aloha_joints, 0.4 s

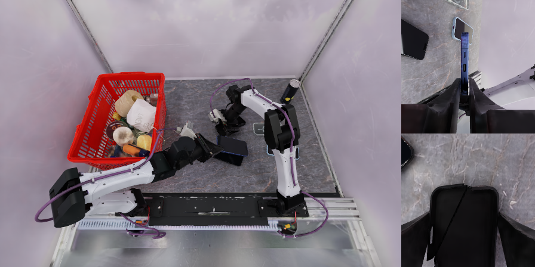R joints 21 132 106 -66 -35 -94, 383 -77 32, -23 53 -82, 91 42 2, 78. L joints -60 68 39 7 -10 -78, 195 -34 195, 61 -70 -38, 4 -45 89, 8. Camera -109 17 851, 49 3 -87, 1 -100 -3
[-1.041, 1.189, 0.674, 0.125, -0.178, -1.355, 0.09, 0.371, 2.299, 1.855, -1.153, -0.605, -1.641, 0.94]

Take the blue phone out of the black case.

[-1.041, 1.189, 0.674, 0.125, -0.178, -1.355, 0.00, 0.373, 2.325, 1.851, -1.171, -0.617, -1.661, 0.78]
